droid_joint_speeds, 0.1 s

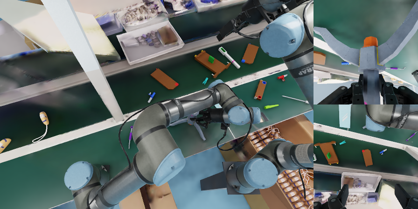R joints -56 -78 -78 -90 95 182, 448 -218 549, 27 30 -92, -56 82 10, 88. L joints -152 -141 -55 -121 126 26, 308 -150 116, 23 78 -57, -96 26 -4, 32. Camera -80 39 1008, 46 1 -89, -1 -100 -2

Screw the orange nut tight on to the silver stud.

[0.00, 0.00, 0.00, 0.00, 0.00, 0.00, 0.00, 0.00, 0.01, -0.03, 0.03, 0.01, 0.00, 1.00]
